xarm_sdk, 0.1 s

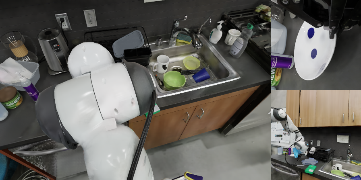R 615 110 176, 32 71 -63, -26 -57 -78, 4. Camera 0 19 927, 57 -21 -79, -34 -94 1
arm.set_servo_cartesian([615.0, 110.2, 176.1, -129.0, 0.2, -24.5])
arm.set_gripper_position(40)

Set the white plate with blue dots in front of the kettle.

arm.set_servo_cartesian([609.0, 122.7, 165.5, -127.2, -0.7, -26.5])
arm.set_gripper_position(2)
